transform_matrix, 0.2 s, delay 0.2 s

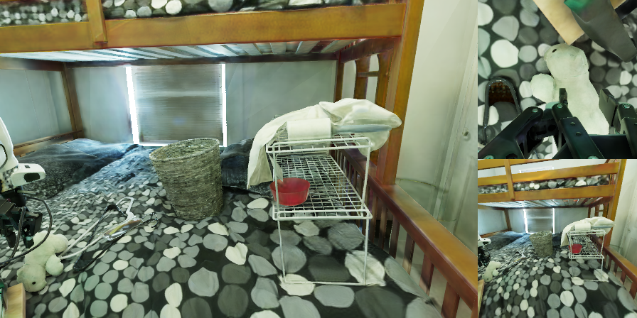R 124 341 114, 2 11 -99, -78 62 5, 39. Camera 219 -483 514, 58 76 -29, 79 -61 -2
matrix: -0.620 -0.785 0.018 0.124 -0.779 0.618 0.107 0.341 -0.095 0.052 -0.994 0.114; gripper: 0.039

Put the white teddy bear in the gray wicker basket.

matrix: -0.589 -0.807 0.038 0.130 -0.799 0.589 0.125 0.338 -0.123 0.044 -0.991 0.055; gripper: 0.084
